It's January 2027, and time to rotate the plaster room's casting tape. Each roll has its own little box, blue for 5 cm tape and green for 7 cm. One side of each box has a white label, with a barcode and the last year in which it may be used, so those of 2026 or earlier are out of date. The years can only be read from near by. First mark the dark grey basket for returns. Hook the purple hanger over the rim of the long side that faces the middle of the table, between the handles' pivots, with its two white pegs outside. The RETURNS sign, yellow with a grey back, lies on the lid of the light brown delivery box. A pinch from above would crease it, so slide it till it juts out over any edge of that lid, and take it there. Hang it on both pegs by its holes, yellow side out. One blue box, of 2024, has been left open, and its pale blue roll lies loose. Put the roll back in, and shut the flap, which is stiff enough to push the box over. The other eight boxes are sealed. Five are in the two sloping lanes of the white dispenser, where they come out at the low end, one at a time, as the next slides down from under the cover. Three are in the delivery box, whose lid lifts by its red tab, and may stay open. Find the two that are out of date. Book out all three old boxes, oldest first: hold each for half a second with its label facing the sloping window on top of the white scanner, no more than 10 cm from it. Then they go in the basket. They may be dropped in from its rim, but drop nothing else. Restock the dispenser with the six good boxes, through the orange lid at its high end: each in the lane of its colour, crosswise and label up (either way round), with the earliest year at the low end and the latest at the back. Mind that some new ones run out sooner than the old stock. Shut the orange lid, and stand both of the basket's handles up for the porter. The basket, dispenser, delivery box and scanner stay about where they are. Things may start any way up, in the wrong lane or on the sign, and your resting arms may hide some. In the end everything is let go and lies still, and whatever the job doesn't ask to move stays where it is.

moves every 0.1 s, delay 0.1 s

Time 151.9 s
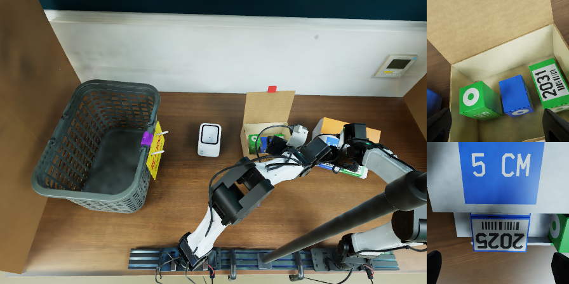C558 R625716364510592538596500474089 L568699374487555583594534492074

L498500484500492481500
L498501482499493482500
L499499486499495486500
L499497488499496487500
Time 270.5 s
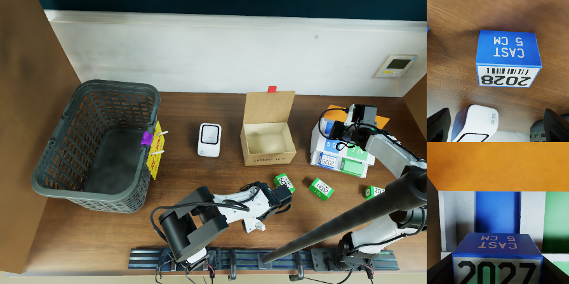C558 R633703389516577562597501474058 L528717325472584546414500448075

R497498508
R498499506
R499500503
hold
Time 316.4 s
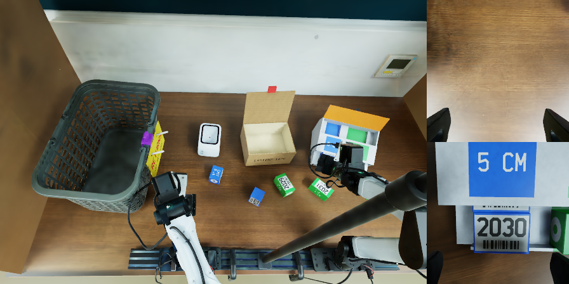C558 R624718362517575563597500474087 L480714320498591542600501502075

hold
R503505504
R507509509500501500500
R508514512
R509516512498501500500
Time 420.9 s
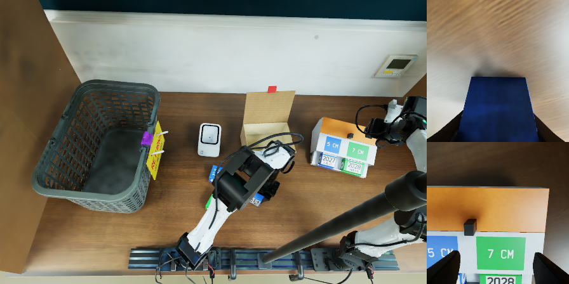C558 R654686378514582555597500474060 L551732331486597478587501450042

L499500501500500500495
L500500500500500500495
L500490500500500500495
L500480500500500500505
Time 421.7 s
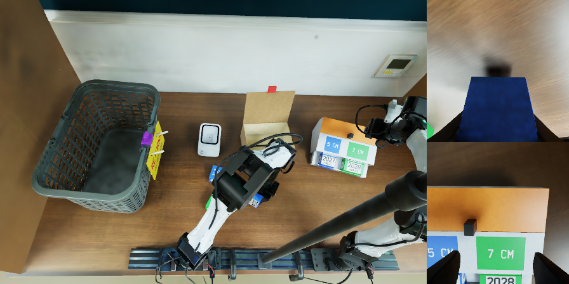C558 R654686378514582555597500474060 L549728329482595474587502450042

L508480509505500495500
L507483507504500496500
L507483507504500496500
L507483508505500496500
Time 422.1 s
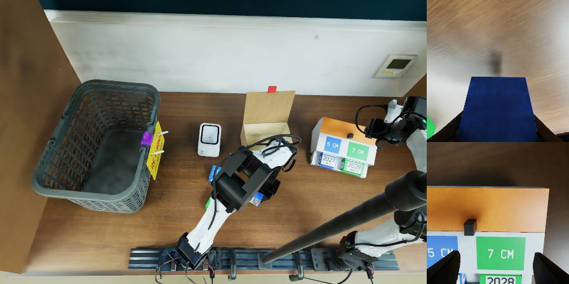C558 R654686378514582555597500474060 L550726330483595475587502450042

L506486507504500496500
L504490504503500498500
L501496501
hold
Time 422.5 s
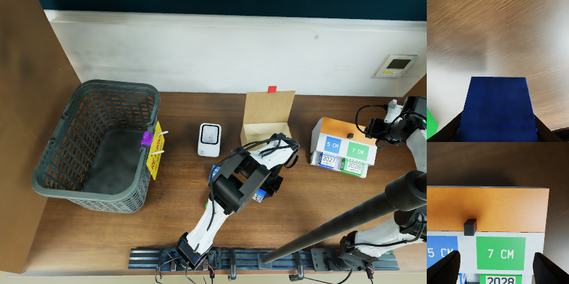C558 R654686378514582555597500474060 L551722332487597478587501450042

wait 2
L493496508505498500500
L487492518510495499500
L478488526516493499500
L468488530519490501500
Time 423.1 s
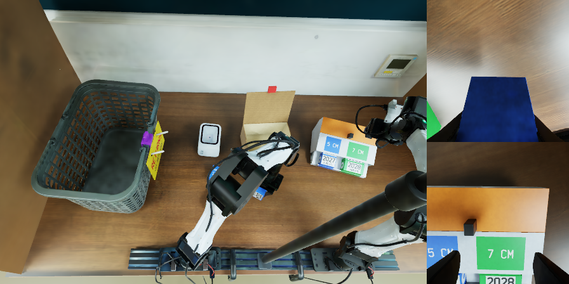C558 R654686378514582555597500474060 L552720333489598482587501450042

L471495520513491504500
L469497519513491505500
L468498521516489505500
L462495525519487506500
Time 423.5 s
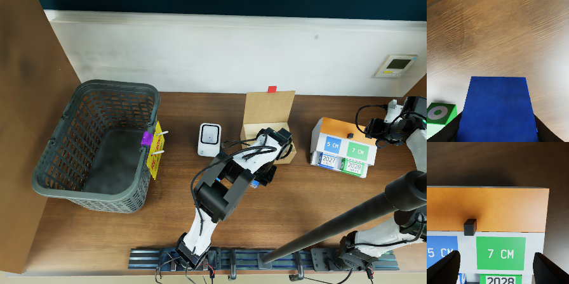C558 R654686378514582555597500474060 L545715342493600501591507459042

L460493526521486506500
L460495525521485506500
L459497522520484507500
L459498521519484507500
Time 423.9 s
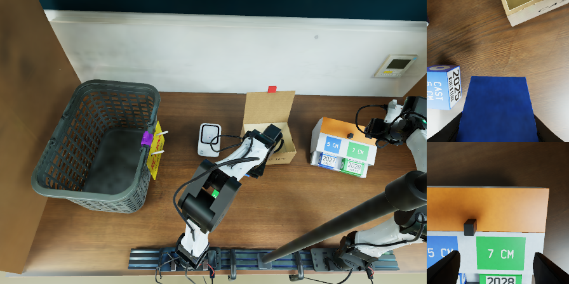C558 R654686378514582555597500474060 L537711350493597521595513471042

L460499521520484507500
L462500520520484506500
L463500519520484507500
L464500519520484506500
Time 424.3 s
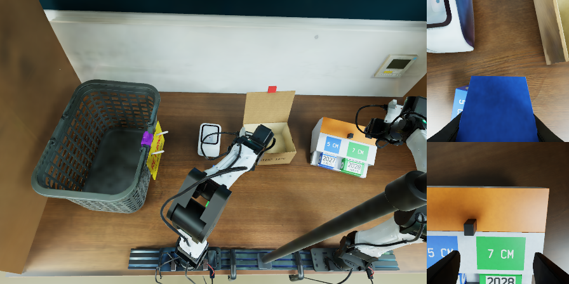C558 R654686378514582555597500474060 L528708359487588545598519491042

L464501519520484506500
L465501518519484506500
L466501517519484506500
L468500516519484505500
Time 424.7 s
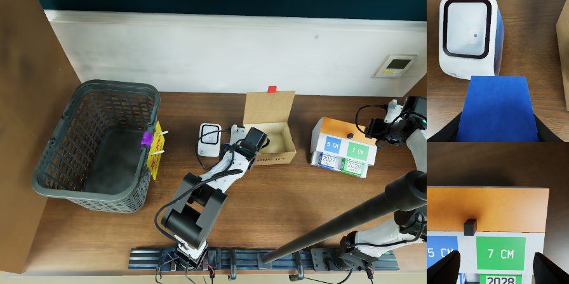C558 R654686378514582555597500474060 L522705368481575563598518509042

L469500515519484505500
L470499515519484505500
L471500514519484505500
L471503513518483505500
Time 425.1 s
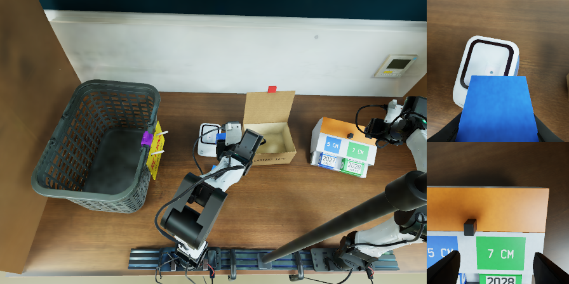C558 R654686378514582555597500474060 L518701376473557578596511525042

L472509512516483506500
L473514510514484506500
L473515508513484506500
L474515506513484506500
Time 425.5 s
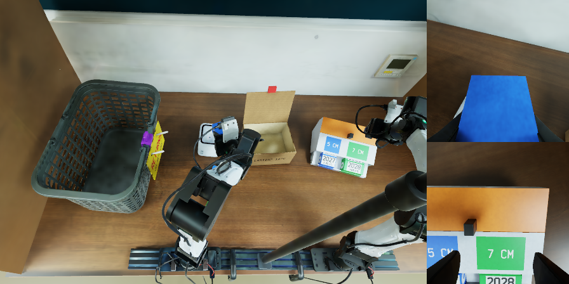C558 R654686378514582555597500474060 L514696383464535586592497539042

L475517503510485507500
L478521498504488508500
L479522497503488507500
L480520498504488506500
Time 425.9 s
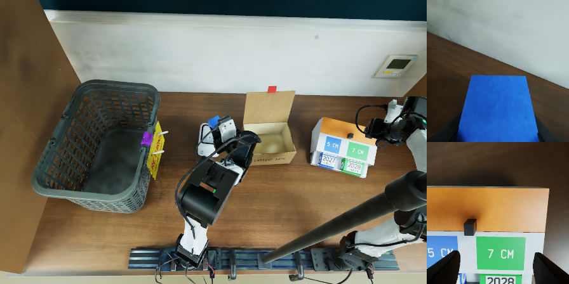C558 R654686378514582555597500474060 L511694387454518587586485548042

L480522498504489505500
L480524497504488505500
L480525496505488504500
L481527495502488505500
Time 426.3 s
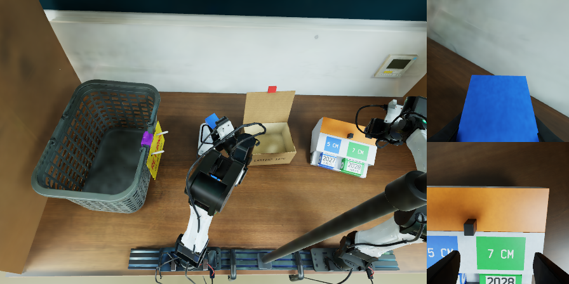C558 R654686378514582555597500474060 L509693389448507585582475552042

L484525495497491506500
L488520495494494506500
L491515497495496504500
L492514497496497504500
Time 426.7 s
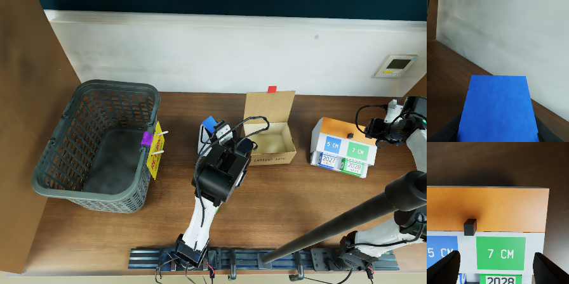C558 R654686378514582555597500474060 L506696389442502581578473557042

L492514498496497503500
L493515498495498503500
L494514498496498503500
L496510498497499502500
